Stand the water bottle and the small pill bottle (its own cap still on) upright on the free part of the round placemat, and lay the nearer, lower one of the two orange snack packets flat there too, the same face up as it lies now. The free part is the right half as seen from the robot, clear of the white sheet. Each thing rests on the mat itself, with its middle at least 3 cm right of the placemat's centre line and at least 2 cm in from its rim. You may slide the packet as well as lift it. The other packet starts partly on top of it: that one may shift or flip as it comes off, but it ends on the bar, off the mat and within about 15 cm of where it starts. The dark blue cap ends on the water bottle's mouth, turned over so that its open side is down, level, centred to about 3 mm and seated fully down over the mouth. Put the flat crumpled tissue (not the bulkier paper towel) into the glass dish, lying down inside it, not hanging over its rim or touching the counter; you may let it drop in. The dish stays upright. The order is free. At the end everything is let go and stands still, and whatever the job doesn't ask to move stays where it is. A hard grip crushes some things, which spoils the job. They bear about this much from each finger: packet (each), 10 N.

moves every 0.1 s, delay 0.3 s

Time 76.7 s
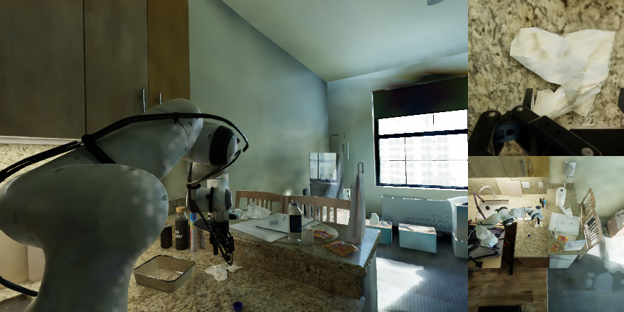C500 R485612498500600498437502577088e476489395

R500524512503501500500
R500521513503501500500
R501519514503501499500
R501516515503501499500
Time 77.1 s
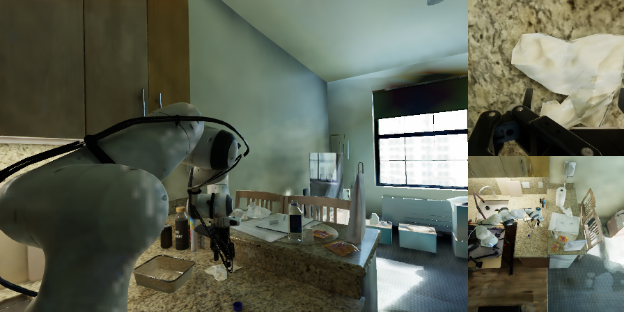C500 R485618497499600497438502578088e476491396

R501513515503501499500
R502511515503501499500
R502510514503500499460
R502510513503500499460
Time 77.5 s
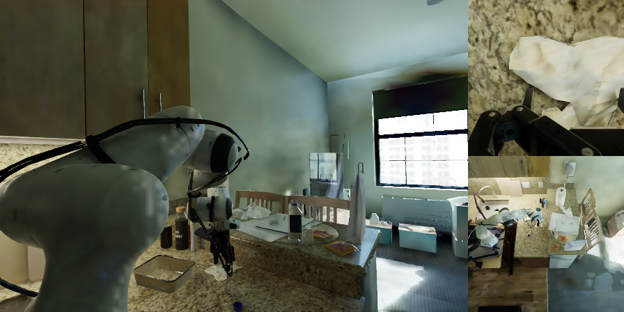C500 R484621496499600497438502578088e476493397

R501509512503500500460
R501507508502500500460
R500510504501500500460
R498513499500500501460
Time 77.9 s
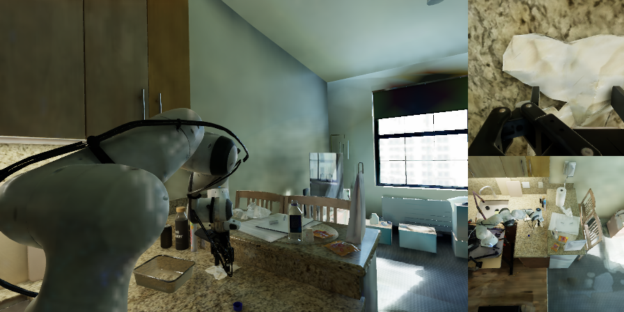C500 R485621499499600498438501579072e476495397

R497515497500500501460
R496517495499500501460
R496518494499500501460
R496519493499500501460
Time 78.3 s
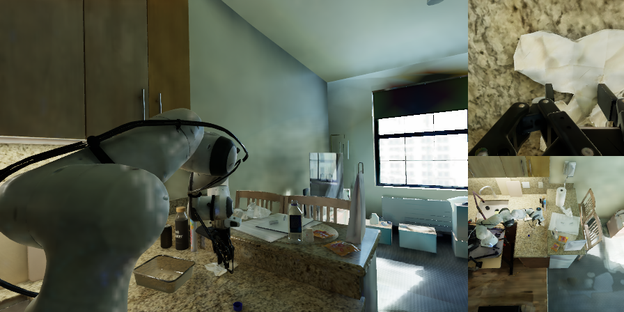C500 R486619501500600501438500579050e476495397

R495521492498500501460
R494525490498500501460
R495525489498500501468
R497515491498500501476
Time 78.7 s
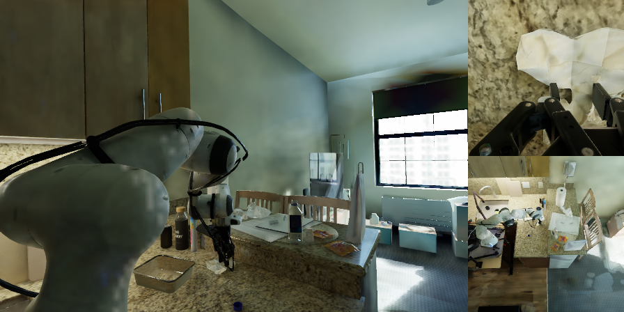C500 R486617503501600502438499579037e476495397

R498515491498500501476
R498515491498500501476
R498515491
R498515491
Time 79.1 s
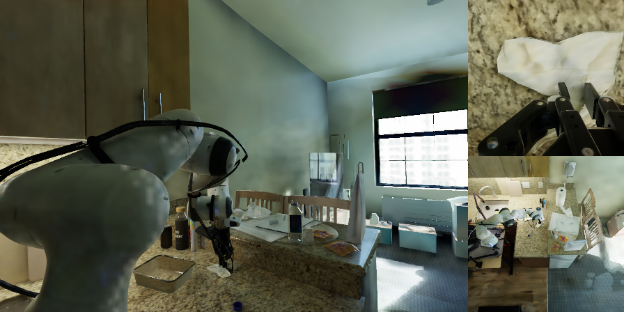C500 R485619502500600501438499579024e475495397

R498515491
R498515491
R498514491
R498513491
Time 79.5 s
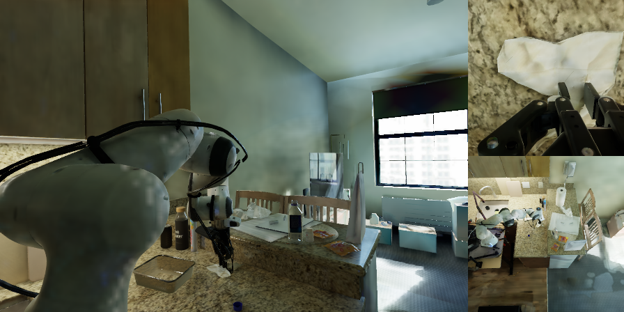C500 R485619502500600501438499579024e475495397

R498512491
R498511491
R497510491
R497509491
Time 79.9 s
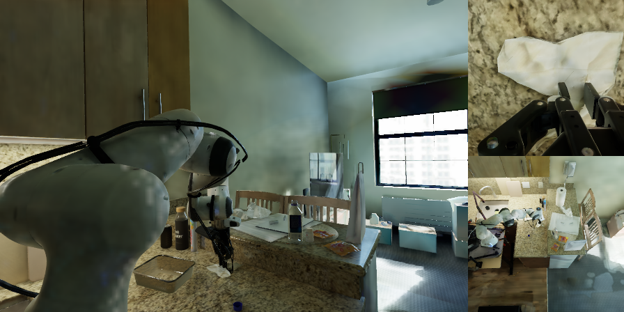C500 R485619502500600501438499579024e475495397

R498508491
R498507491
R497507491
R497507491
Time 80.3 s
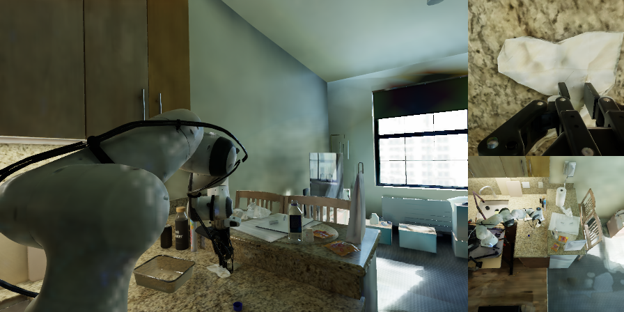C500 R485619502500600501438499579024e475495397

R498507491
R498507491
R497507491
R497507491
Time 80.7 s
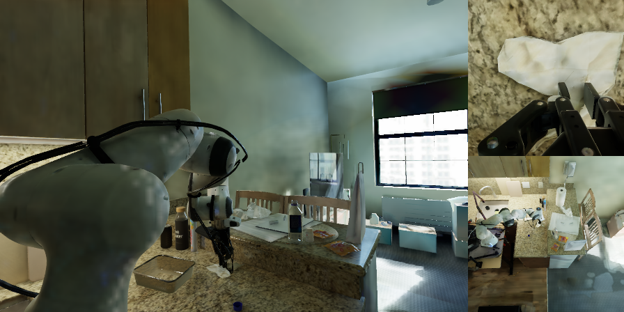C500 R485619502500600501438499579024e475495397

R498507491
R497507491
R497507491
R498507491
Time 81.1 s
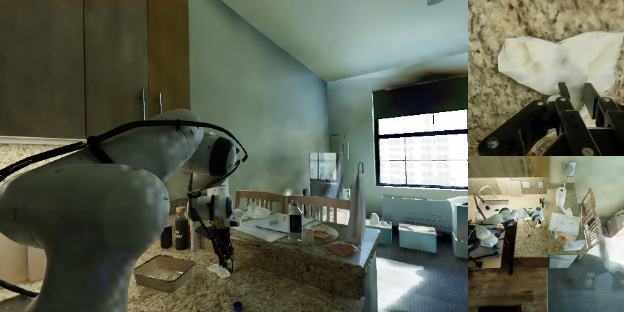C500 R485619502500600501438499579024e475495397

R497507491
R496495491498504501490
R495483490498507501490
R492460489498514501490
R490437488498519501478
R488418484497523500484
R487407479496524500494
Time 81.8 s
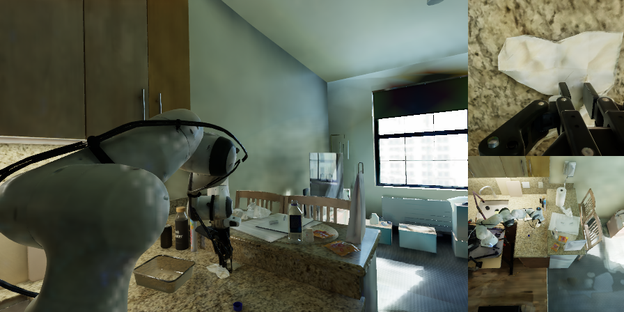C500 R485618503500600502442498582019e475494397

R500500500500500500500
R500500500500500500500
R502520498
R502516499
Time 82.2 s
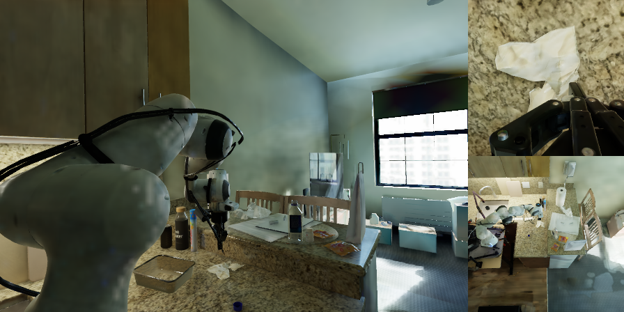C500 R482599506499600504460496592000e473485395

R501505501
R501498502
R501496501
R501497500
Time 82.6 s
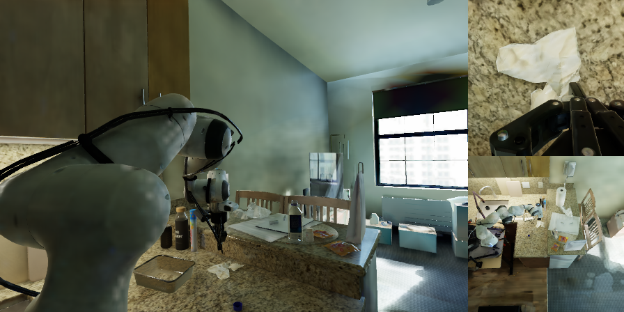C500 R482602505499600503460497592000e472485395

R500498499
R500499498
R500499498
R501501495499490500540
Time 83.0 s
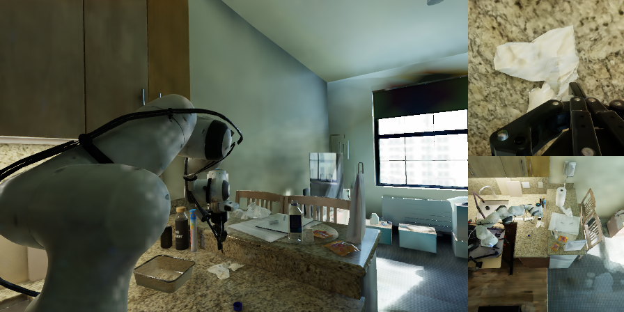C500 R482602506499600504460496592000e472485395

R502504493499482500540
R503509488499470500540
R504513483499461500540
R505516480499454500540
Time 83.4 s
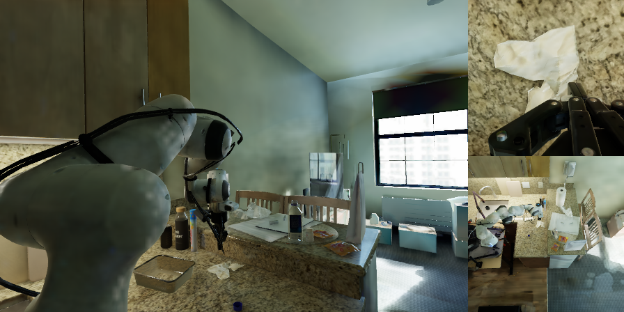C500 R482602506499600504455496589007e473485395

R505517480500451500540
R504517481500450500533
R503516482500450500524
R502516483501449500516
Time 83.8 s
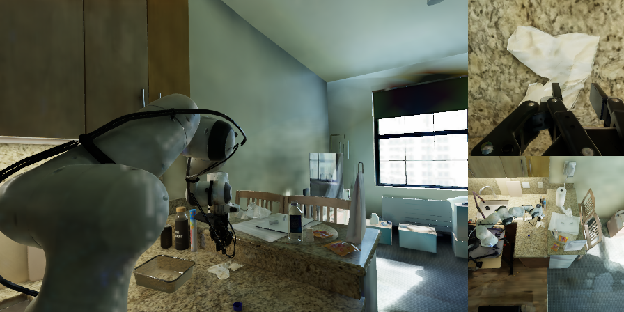C500 R484605502499600501424498565041e475485394

R501515484501449500507
R501514484501453500500
R500513486501456500500
R499509489501465500500
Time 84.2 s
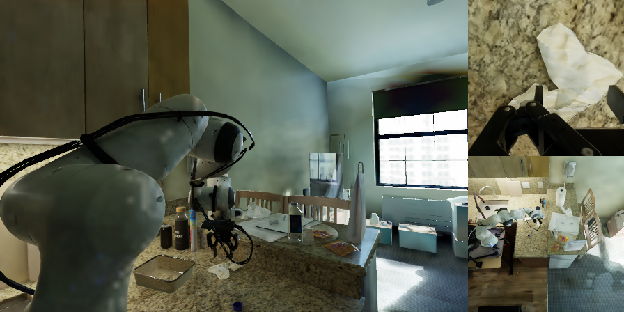C500 R486610496499600499402499519070e480486392

R498507492502473500500
R497503496502483500500
R497501498502491500500
R497499500502495501500
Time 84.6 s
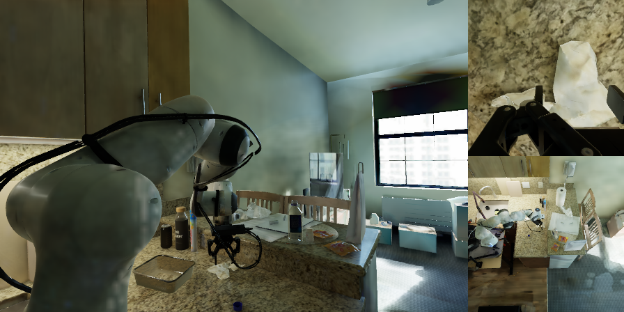C500 R487614492500600498403499477070e484487391

R497499501502497501500
R497499501502498501500
R497499500
R498500500
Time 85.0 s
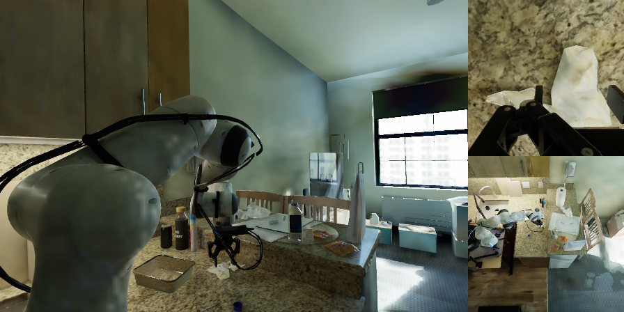C500 R487615491500600498405499468070e485487390

hold
hold
hold
hold
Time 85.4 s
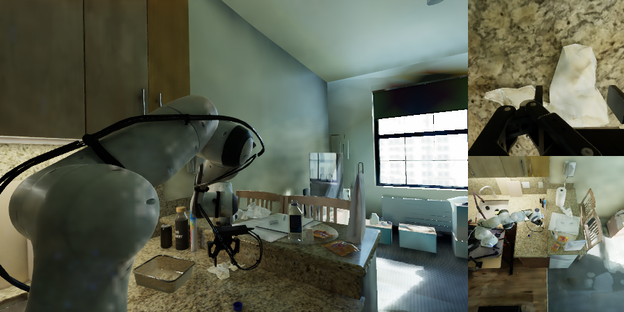C500 R487614492499600499406499466070e486487390

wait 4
R498509499
R497517498500501499500
R497518498
R498520499
R500519500
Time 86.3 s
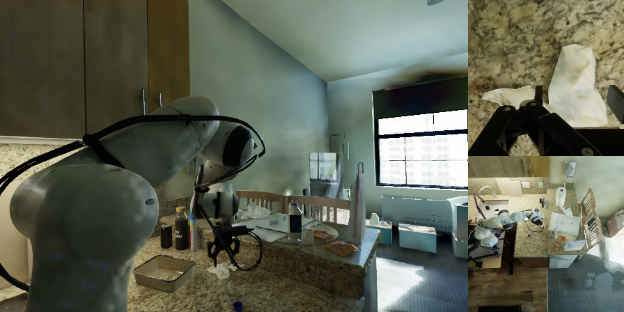C500 R486615491499600499406498466070e487487390

R502515501500502498500
R503513503500502497500
R503512503500501497500
R503514503
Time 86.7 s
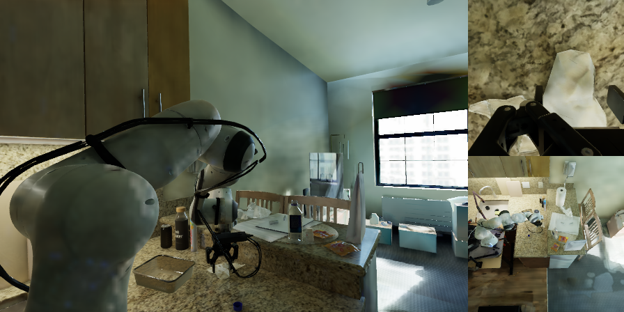C500 R485621490498600500406498466070e487490390

R503515502
R503514502
R503514502
R503514502500501498460
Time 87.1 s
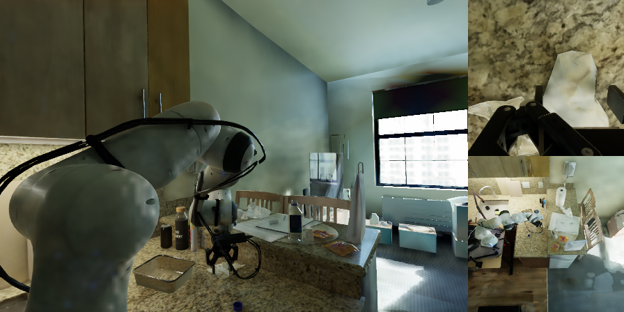C500 R485621490498600500406499466070e487491391

R503513502500501498460
R502512501499501499460
R501513499499501499460
R498514497498501500460
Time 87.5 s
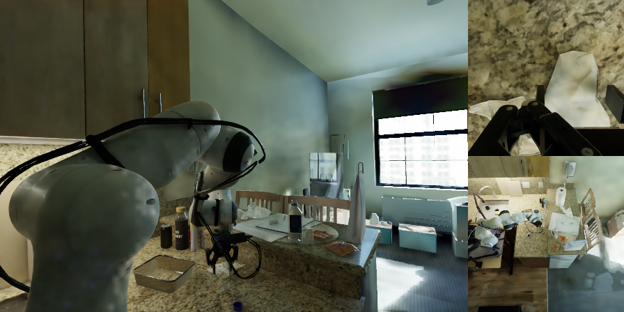C500 R485621491499600501406499466063e487491391

R495514495498500500460
R497514494498501500469
R500514493498501500479
R503513493498501500488
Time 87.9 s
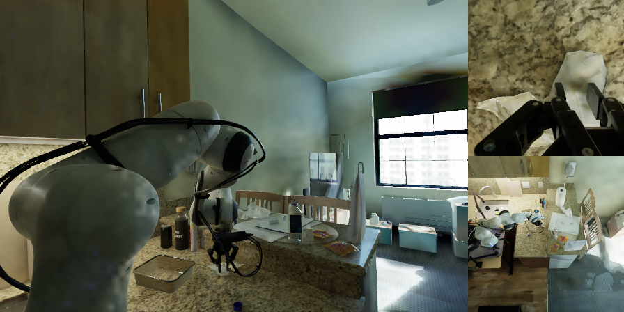C500 R486620493500600502406500466026e487490391

R503512494498501499491
R503512494498501499491
R503512494498501499491
R503512494
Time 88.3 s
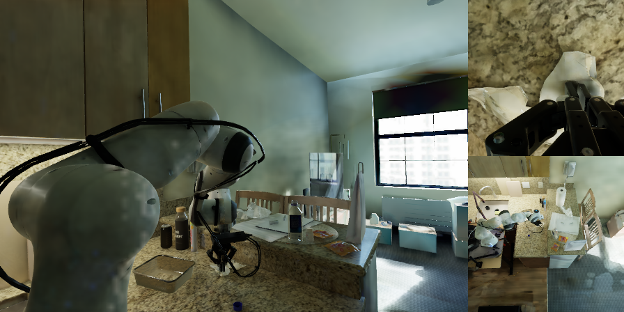C500 R485620492499600502406500466009e486491391

R503512494
R503512494
R503512494
R503512494
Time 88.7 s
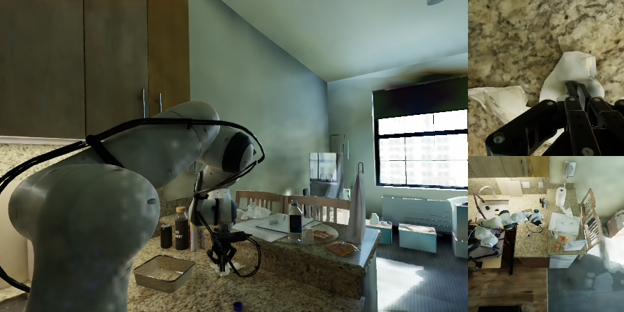C500 R485620492499600502406500466009e486491391

R503512494
R503512494
R503512494
R503512494
R503512494
R503512494
R503512494
R503512494
R503512494
R503512494
R503512494
R503512494
R502505496
R501498497
R500491498
R499483499
R498473498
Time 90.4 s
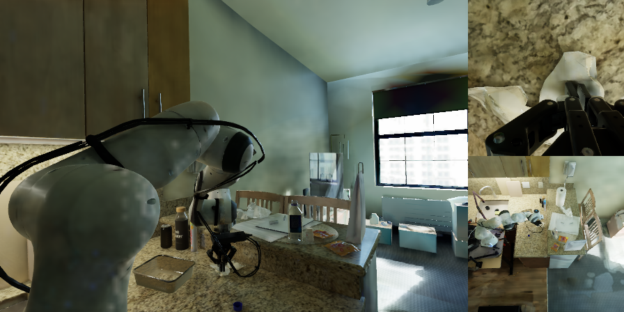C500 R485620492499600502406500466008e486490391

R498464496497502499491
R498461493497502500491
R498460489496502500491
R499471487496501500491
